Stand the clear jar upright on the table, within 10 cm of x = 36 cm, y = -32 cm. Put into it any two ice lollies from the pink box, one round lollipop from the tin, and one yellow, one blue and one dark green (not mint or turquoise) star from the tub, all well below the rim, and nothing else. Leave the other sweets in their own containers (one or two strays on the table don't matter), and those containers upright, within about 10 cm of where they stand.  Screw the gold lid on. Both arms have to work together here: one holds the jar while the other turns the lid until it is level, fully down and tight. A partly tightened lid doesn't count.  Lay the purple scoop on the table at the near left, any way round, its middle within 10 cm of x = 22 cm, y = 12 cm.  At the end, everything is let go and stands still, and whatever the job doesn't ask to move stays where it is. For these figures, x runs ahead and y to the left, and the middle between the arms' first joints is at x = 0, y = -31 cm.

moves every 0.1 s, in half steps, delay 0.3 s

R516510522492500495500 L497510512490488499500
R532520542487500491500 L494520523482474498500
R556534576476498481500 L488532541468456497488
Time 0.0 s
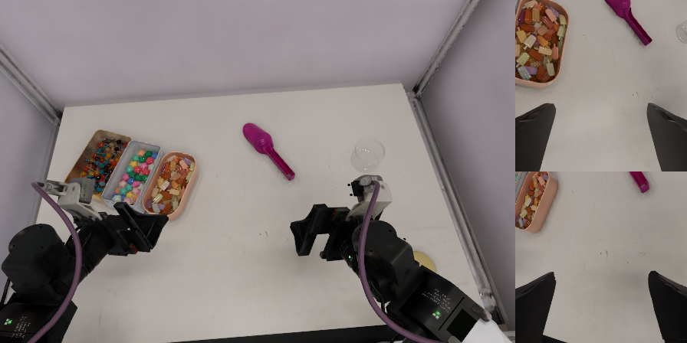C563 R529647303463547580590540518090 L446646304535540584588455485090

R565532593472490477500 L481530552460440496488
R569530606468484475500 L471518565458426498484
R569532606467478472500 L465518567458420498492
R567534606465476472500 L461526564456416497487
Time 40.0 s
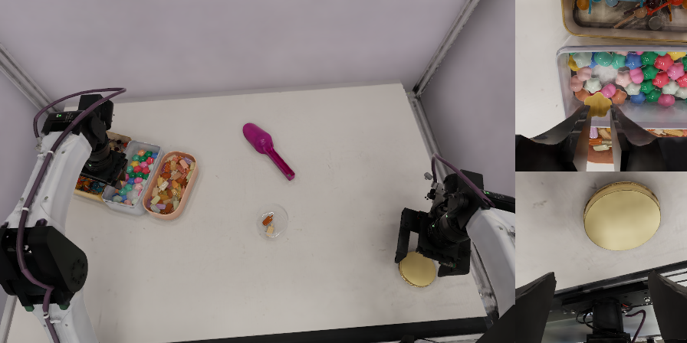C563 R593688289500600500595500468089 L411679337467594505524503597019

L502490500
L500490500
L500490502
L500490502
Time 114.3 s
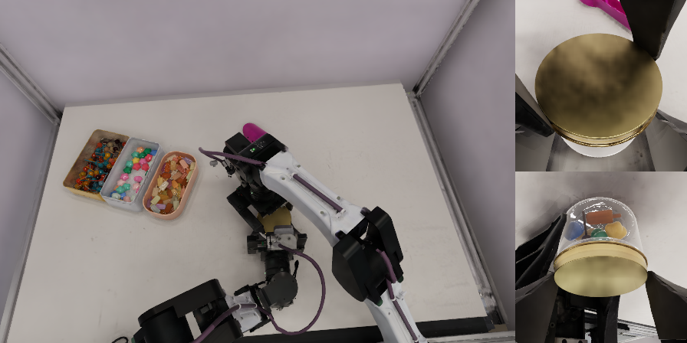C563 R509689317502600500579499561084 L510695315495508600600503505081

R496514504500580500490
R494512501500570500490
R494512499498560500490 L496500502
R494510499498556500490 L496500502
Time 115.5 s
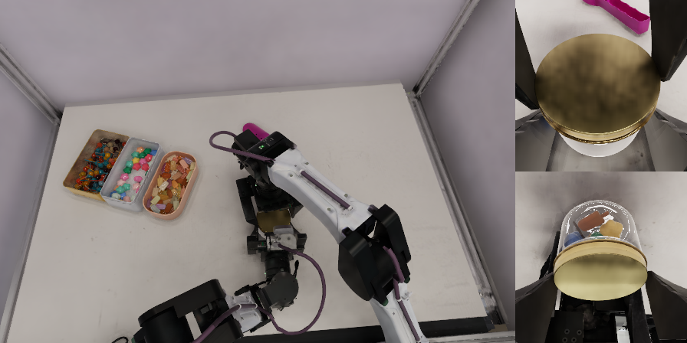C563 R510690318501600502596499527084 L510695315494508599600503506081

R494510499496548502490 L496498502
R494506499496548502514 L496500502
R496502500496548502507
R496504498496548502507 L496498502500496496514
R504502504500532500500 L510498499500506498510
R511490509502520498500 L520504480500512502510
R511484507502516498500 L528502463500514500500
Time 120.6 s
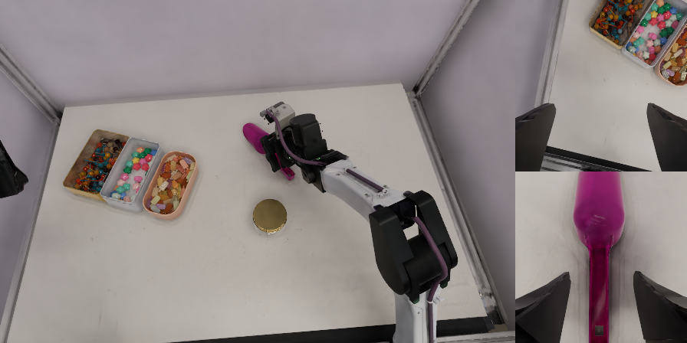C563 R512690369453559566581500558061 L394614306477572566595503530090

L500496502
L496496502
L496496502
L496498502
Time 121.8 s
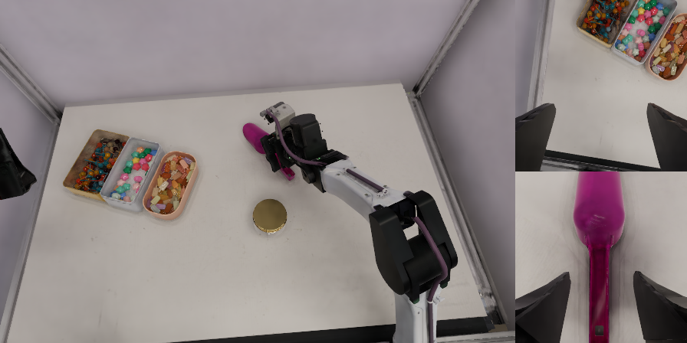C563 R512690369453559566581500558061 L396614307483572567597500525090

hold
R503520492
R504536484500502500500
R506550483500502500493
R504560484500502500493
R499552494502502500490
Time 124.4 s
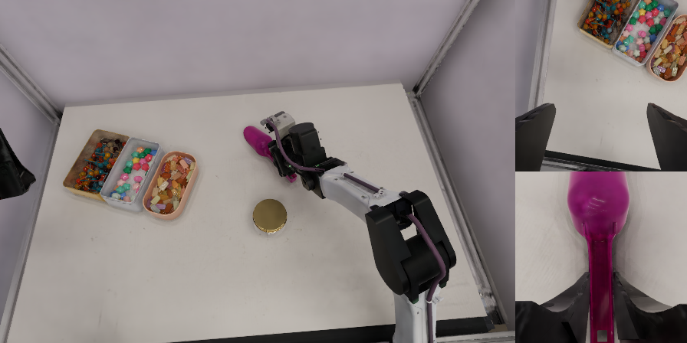C563 R513696365455563564582501557021 L396614307482572567597500526090

R495420514512500505490
R494422516514500505490
R494434516514500505490
R495460512510500505490
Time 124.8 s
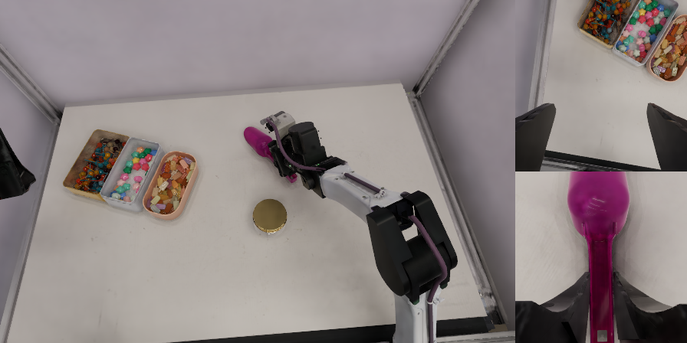C563 R513695364455564563582502557021 L396614307482572567597500526090

R499490506
R500514502
R500518500
R500516500
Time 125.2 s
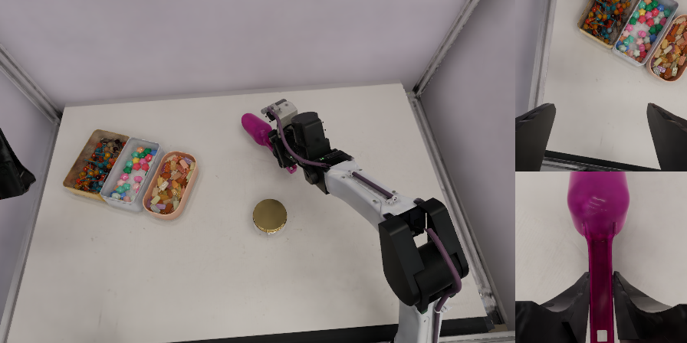C563 R512684366454558567582500557021 L396614307482572567597500526090

R502516500
R502516500
R502516500
R502516500
R502516500
R502516500
R502516498
R502512498
R502506498
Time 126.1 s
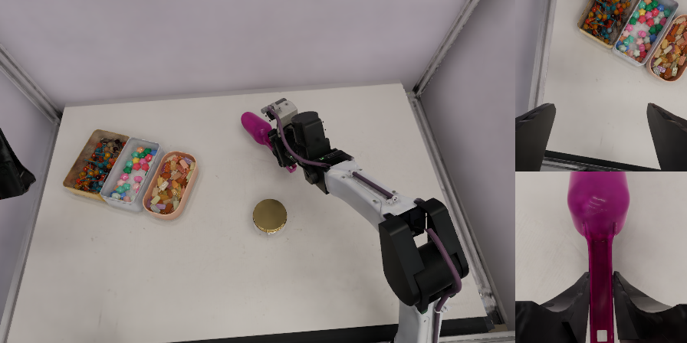C563 R512684367453557567582500557021 L396614307482572567597500526090

R502504498
R502504498
R502502498
hold
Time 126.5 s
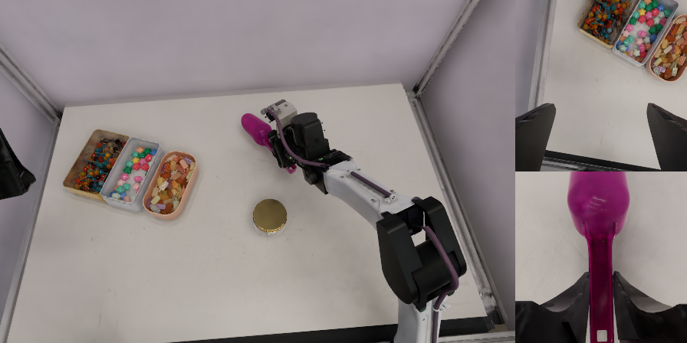C563 R512685367454558567582500557021 L396614307482572567597500526090

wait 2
R485472486
R471446473
R443408450500496500490
R417368429502494500490
R389354410506484503490
R376358401510480505490
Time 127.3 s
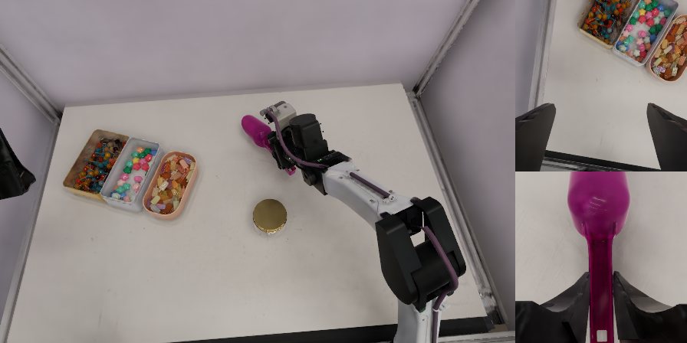C563 R510687364455561565583501556021 L396614307482572567597500526090

R373398388508474505490
R375444383502470502490
R377466383500468500490
R375468385502468500490
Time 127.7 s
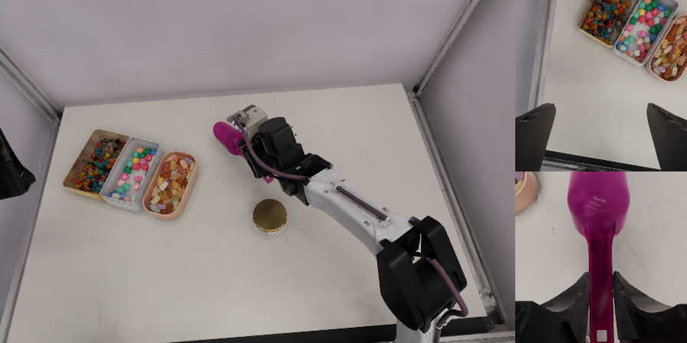C563 R490672349447559561575500566021 L396614307482572567597500526090

R371466388504468502490
R366468392504466502490
R366480392502466502490
R369492390500466498490
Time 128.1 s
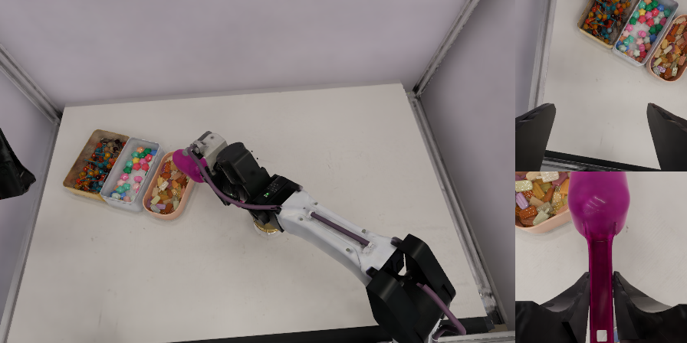C563 R472671332438560551564501577021 L396614307482572567597500526090

R371498386500466498490
R369494384500464498490
R371492382500464498490
R371490384500464498490
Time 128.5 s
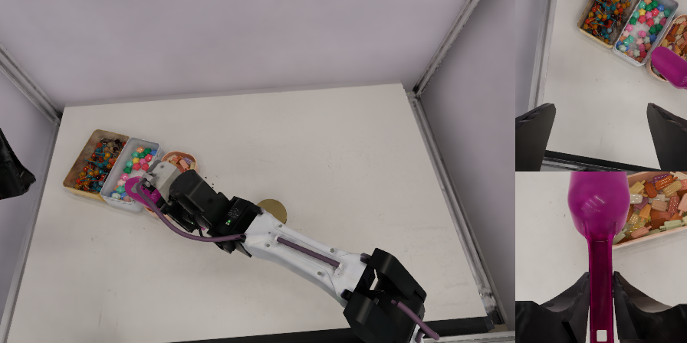C563 R450670315428558539548500588021 L396614307482572567597500526090

R379504387500464498490
R387520388500466496490
R408554400499472494490
R425576412501478492490
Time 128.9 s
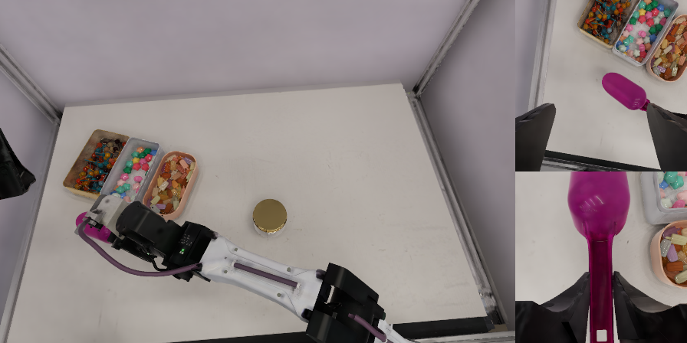C563 R427670298422557527533501594021 L396614307482572567597500526090

R445594430501484492490
R455596445501490494490
R462578464502494500490
R460556474503496506490
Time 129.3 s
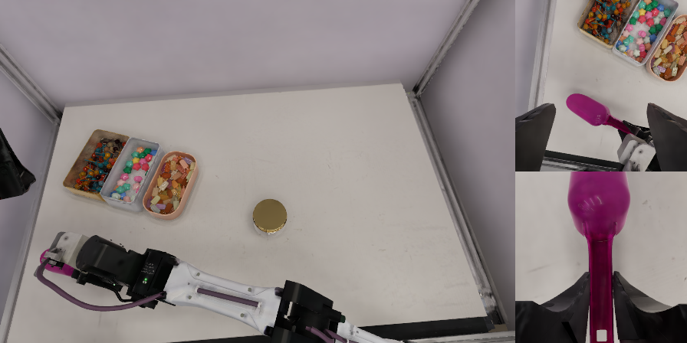C563 R411680283420558517521501598021 L396614307482572567597500526090

R463524486505498513490
R475518491505500511490
R485518492
R491518491
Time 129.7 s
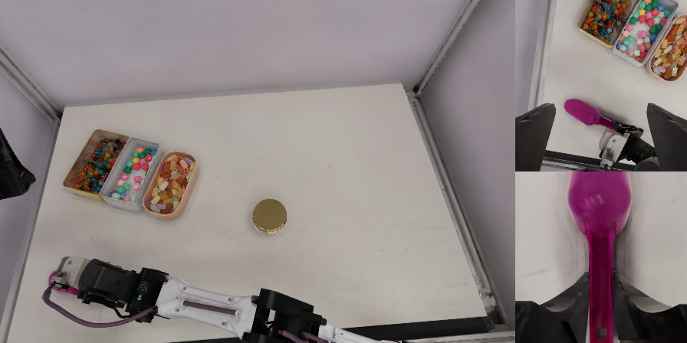C563 R407697277422561513518501598021 L396614307482572567597500526090

R497518490
R499518490
R501520488500498496532
R501520488500498496532
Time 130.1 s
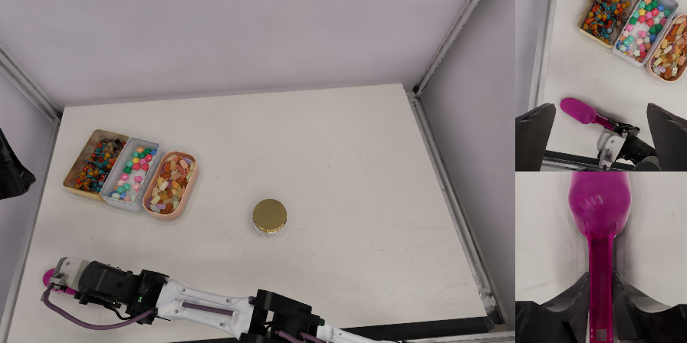C563 R405697277419557514518500598021 L396614307482572567597500526090

R501520488498498496529
R501510492
R502506496
R502506496
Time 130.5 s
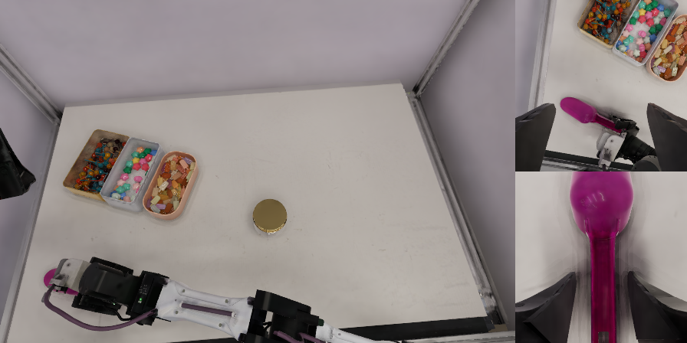C563 R405699276419557514518500598052 L396614307482572567597500526090

R502504496
R502506496
R502504496
R502504498
R502504498
R502504498
R504504498
R504504498
R504504498
R512480497
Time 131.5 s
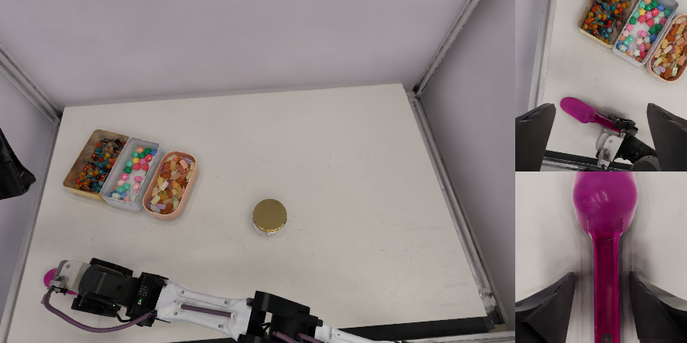C563 R404699276419557514518500598052 L396614307482572567597500526090

R519456496
R537426494
R553398491
R580374486500500498506
R588348487503500506506
R577336490504500517507
R561332494505500525500
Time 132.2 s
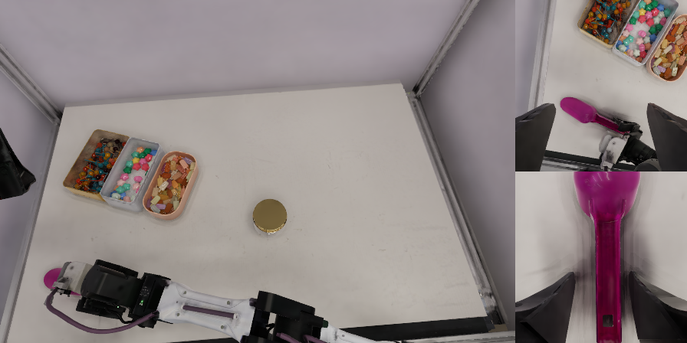C563 R410699275424563513518501598052 L396614307482572567597500526090

R528360503507500527500
R507398507505500525500
R491426509506500523500
R489440511504500519500
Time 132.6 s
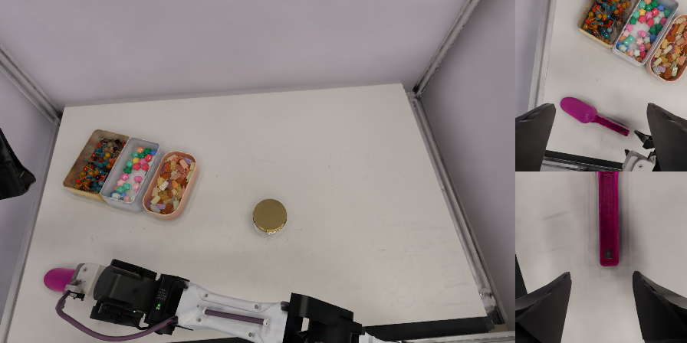C563 R426685271426566513518501598059 L396614307482572567597500526090

R489436511506500521500
R485430510506500521500
R487434511506500521500
R487434511504500519500
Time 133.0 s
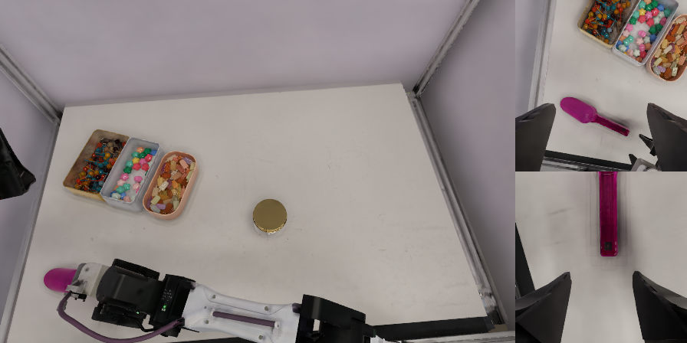C563 R426684271426566513518501598059 L396614307482572567597500526090

R489448509505500515500
R493474505501500508500
hold
R502518500
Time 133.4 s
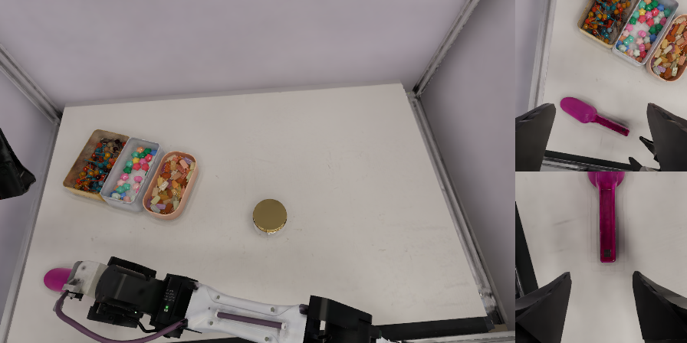C563 R425677271421560514518500598059 L396614307482572567597500526090

R504520500
R504520500
R504518500
R504518500
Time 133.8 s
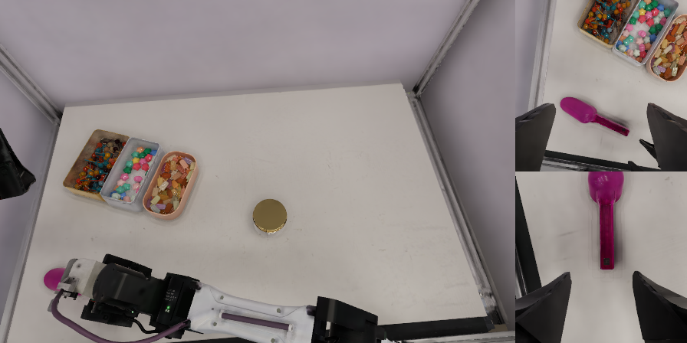C563 R424673271419557514517500599059 L396614307482572567597500526090

R504518502
R504518502
R504518502
R504518500
R502518498
R502516498
R502516498
R502510498
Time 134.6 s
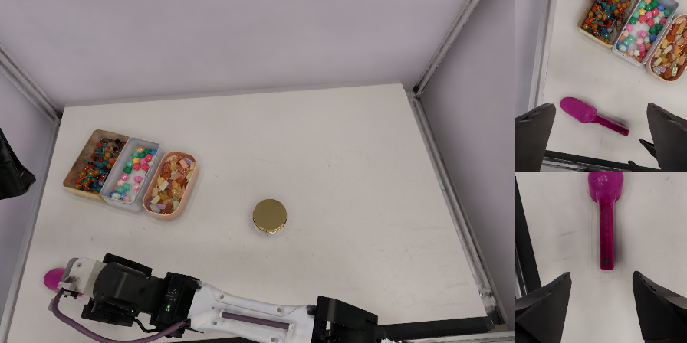C563 R424673272419557514517500598059 L396614307482572567597500526090

hold
R500496500
R498496500
R498494500
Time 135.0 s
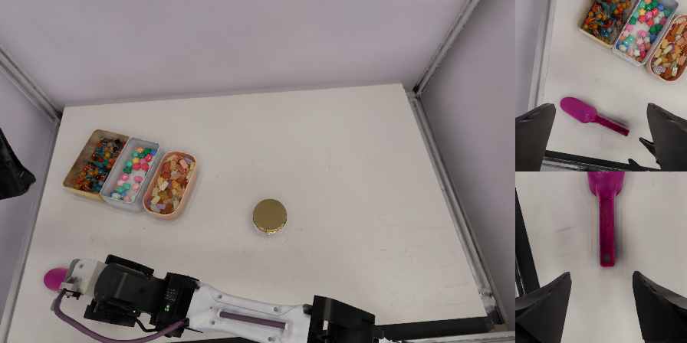C563 R424676272420559514517501598059 L396614307482572567597500526090

R498494500
R498494500
R498496500
R500496500
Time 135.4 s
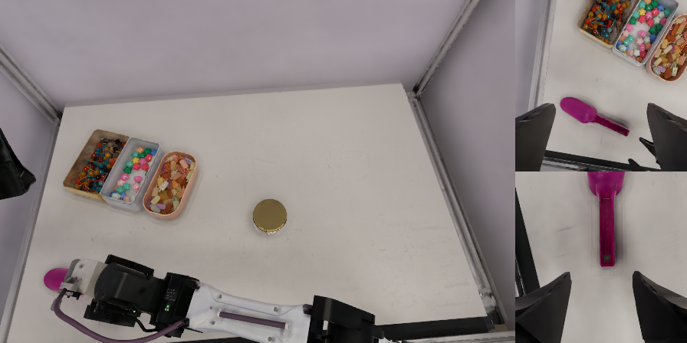C563 R424676272420559514517501598059 L396614307482572567597500526090

R498496500
R500496500
R500496500
R500496500
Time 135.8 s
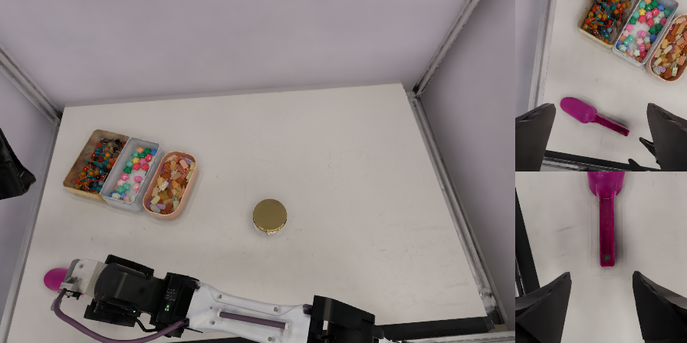C563 R424676272420559514517501598059 L396614307482572567597500526090

R500494500
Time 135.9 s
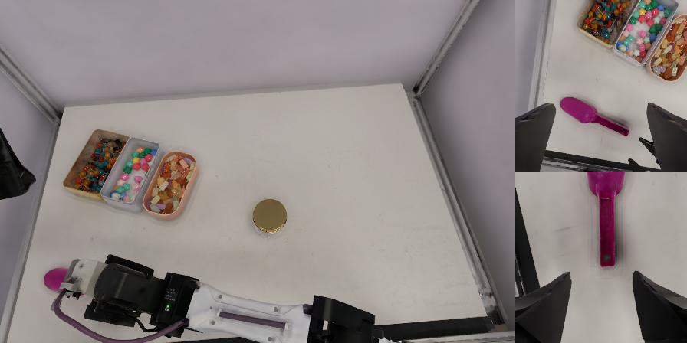C563 R424676272420559514517501598059 L396614307482572567597500526090

done
